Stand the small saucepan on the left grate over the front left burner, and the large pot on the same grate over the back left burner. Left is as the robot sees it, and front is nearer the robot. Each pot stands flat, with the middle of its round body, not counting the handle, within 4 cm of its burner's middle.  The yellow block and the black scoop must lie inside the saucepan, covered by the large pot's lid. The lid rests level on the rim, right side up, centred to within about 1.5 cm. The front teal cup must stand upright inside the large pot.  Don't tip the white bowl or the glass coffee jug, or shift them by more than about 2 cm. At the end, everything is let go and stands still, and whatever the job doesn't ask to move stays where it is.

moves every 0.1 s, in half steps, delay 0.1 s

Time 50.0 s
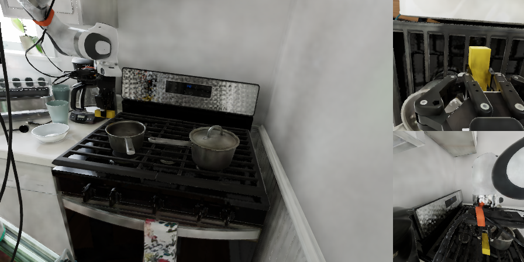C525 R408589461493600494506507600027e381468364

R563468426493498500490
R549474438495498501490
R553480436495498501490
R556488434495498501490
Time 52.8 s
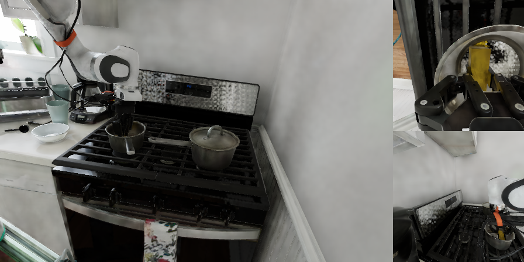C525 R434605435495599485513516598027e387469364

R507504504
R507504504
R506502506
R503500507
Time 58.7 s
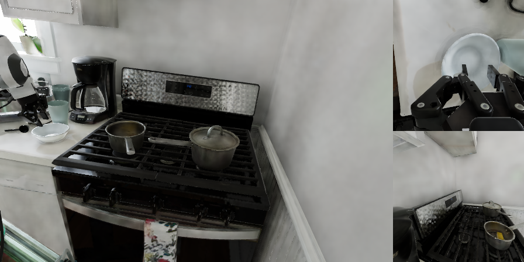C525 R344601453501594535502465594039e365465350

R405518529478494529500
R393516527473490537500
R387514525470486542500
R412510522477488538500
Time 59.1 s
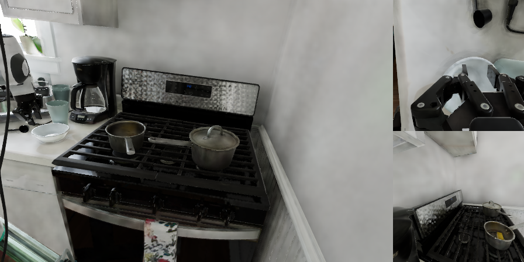C525 R333602456489596525504475597039e371466358

R423506523480488537500
R431506521480490537500
R433504518480490537500
R449502516485492528500
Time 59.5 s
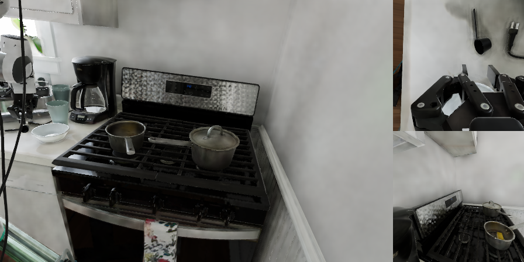C525 R321603458473595513502487599039e380470368

R453500516486494527500
R459500513488494523500
R461498511489494522500
R465496512492494521500
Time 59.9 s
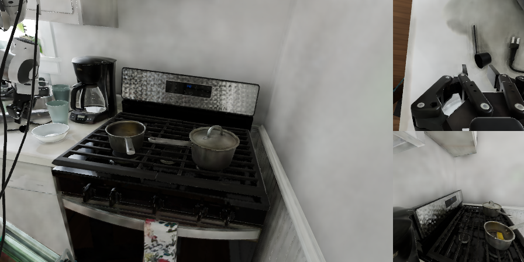C525 R317604459465593507501493600039e386474374

R468496511493496519500
R470496510493496519500
R472496509491496518500
R473496510492496516500
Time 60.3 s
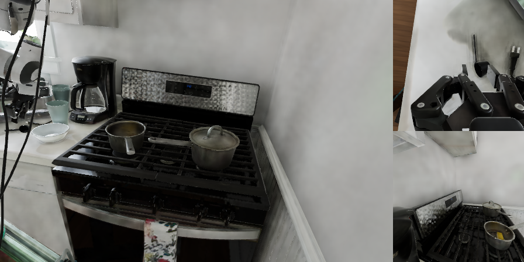C525 R313604460459591503500496600039e389477378

R480496509496498514500
R486496508498498511500
R490496505499498509500
R492494505499498506500
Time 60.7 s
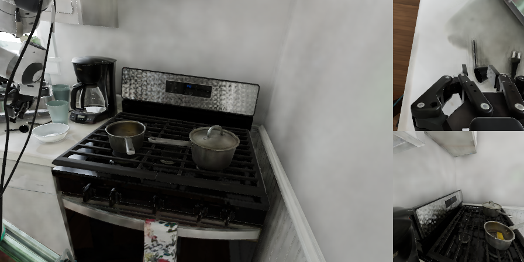C525 R311604460456590501499498600039e392479380

R494494506499498506500
R494494506499500506500
R495496504
R498498503
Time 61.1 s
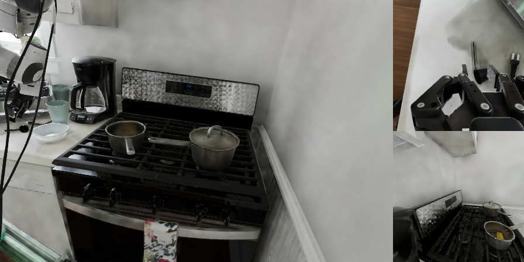C525 R310604460454589501499499600039e392479380

hold
hold
hold
hold
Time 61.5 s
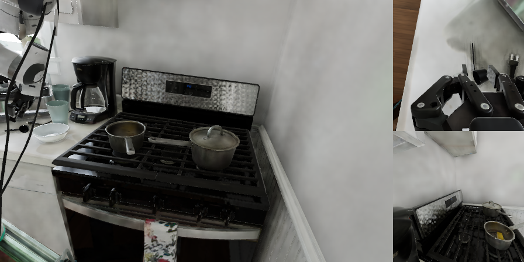C525 R310603461453588500499499600039e393480381

hold
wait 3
R488524500504500498483
R476542502507500497483
R473546502508502498486
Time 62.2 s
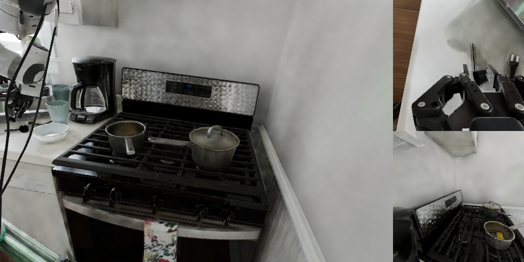C525 R309604461453588500499499600031e393480381

R469554505507502500495
R472552509
R478550510
R483540513
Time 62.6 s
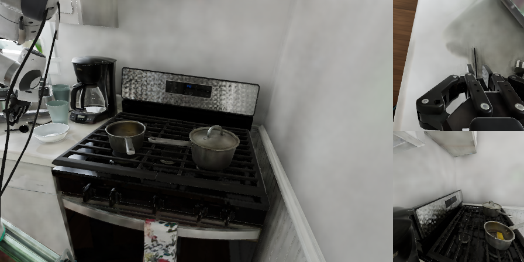C525 R305610460452588501498498600022e391483385

R485534514
R486528515
R486528515
R485528514
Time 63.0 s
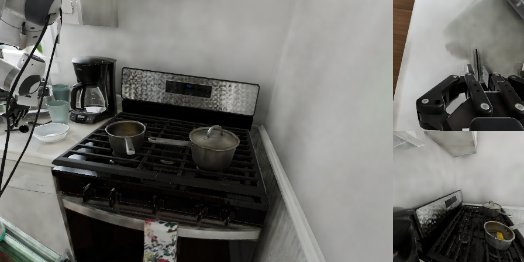C525 R303614460452588501498498600022e390485389

R486528512
R486528512
R487524513
R490518513
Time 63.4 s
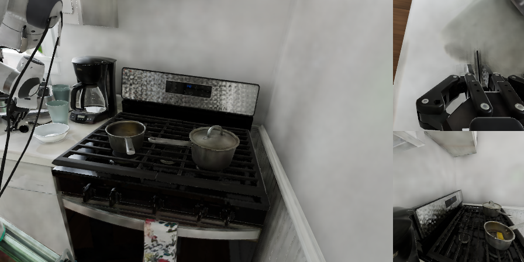C525 R302616461452588501498498600022e389487391

R493514512
R496510511
R497510512
R497510512
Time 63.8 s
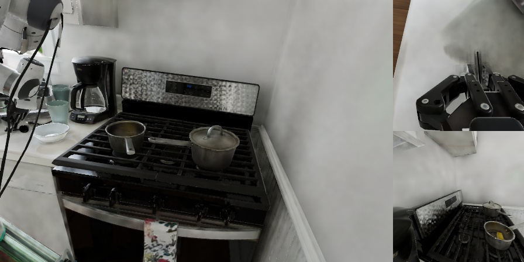C525 R301617461452588501498498600022e388488392

R497508510
R497506505
hold
hold
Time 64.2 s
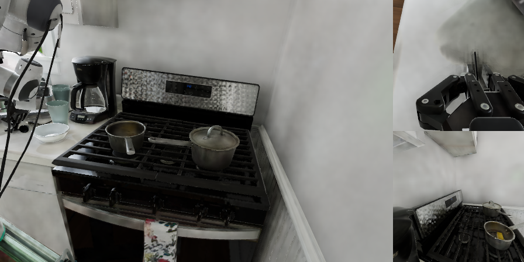C525 R301618462453588503499496600022e387488392

hold
hold
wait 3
R501498498497498501478
R501498498497498501478
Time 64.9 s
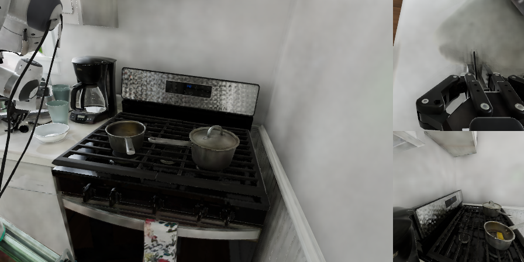C525 R301618462453588504500496600020e387488393

R501498498497498501481
R499500497497498501490
R500500496
R500500496
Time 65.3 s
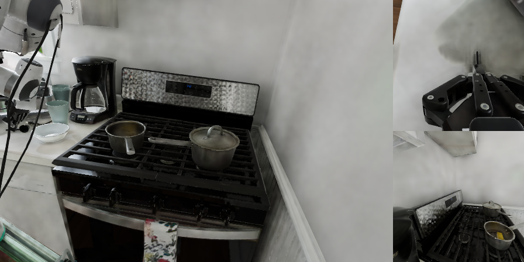C525 R301618463453588503499496600002e387488393

hold
hold
hold
hold
